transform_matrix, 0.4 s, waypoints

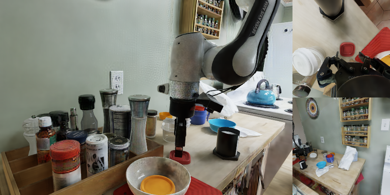R 355 358 32, 1 1 -100, -62 79 0, 82. Camera 42 780 292, 73 -66 -19, -66 -75 3
matrix: -0.785 -0.619 0.013 0.355 -0.619 0.785 0.007 0.358 -0.014 -0.003 -1.000 0.032; gripper: 0.082

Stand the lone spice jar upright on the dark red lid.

matrix: -0.780 -0.625 -0.002 0.389 -0.625 0.780 -0.003 0.316 0.003 -0.001 -1.000 0.120; gripper: 0.087
